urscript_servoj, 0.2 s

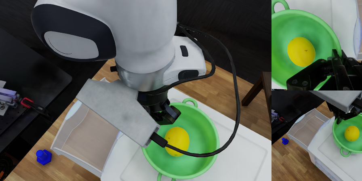R joints 14 8 8 -109 -4 122 -65, 581 218 354, 12 -1 -99, -99 4 -12, 8. Camera 686 27 873, -29 38 -88, 80 60 0
servoj([0.2382, 0.1406, 0.1398, -1.8945, -0.0649, 2.1254, -1.1340])
rq_move(231)

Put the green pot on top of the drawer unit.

servoj([0.2383, 0.1555, 0.1399, -1.8796, -0.0569, 2.1311, -1.1467])
rq_move(255)
